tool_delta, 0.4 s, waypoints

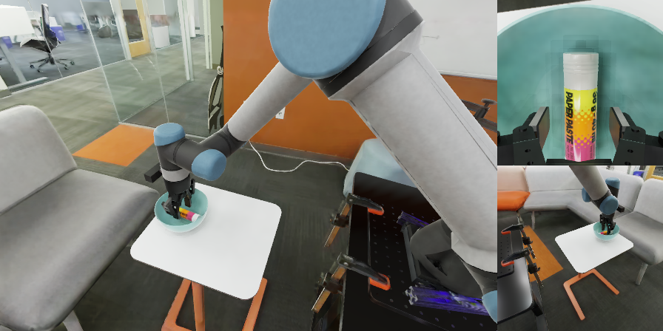R -186 571 491, 0 100 1, 40 0 92, 50. Camera 620, 4 61 79, 100 -6 0

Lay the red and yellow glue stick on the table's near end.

R500501517501500500460
